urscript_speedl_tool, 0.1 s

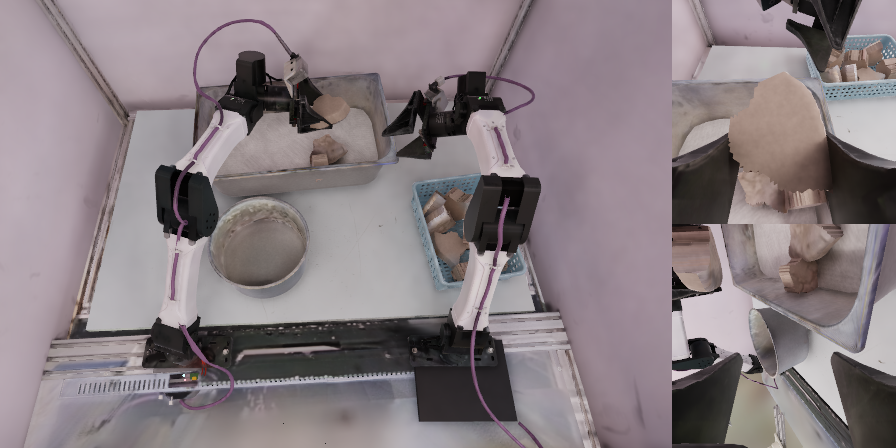R 146 748 613, -83 48 28, 50 87 0, 83. L -17 716 674, 99 11 5, 6 -4 -100, 66. Camera 966, 1 89 46, 100 -1 0

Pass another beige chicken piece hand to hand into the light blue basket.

speedl(in_tool([0.069, -0.045, 0.073, 0.31, 0.00, 0.15]), a=5) # right
rq_move(0) # right
speedl(in_tool([-0.001, -0.008, 0.034, 0.03, 0.05, -0.01]), a=5) # left
rq_move(87) # left
